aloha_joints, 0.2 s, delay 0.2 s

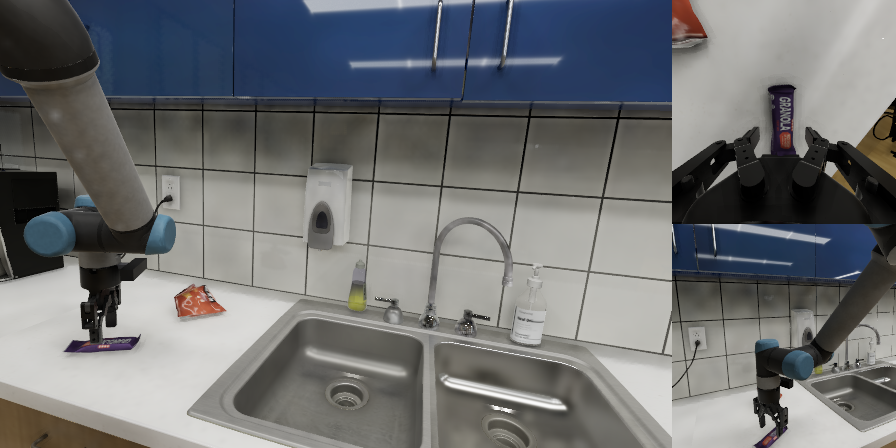R joints -158 -65 116 -141 -90 83, 441 320 45, -1 0 -100, -88 -48 0, 68. Camera -92 -344 435, 95 25 -16, 26 -96 6
[-2.764, -1.133, 2.019, -2.455, -1.568, 1.444, 0.80]

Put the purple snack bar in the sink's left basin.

[-2.763, -1.091, 2.029, -2.506, -1.568, 1.440, 0.63]
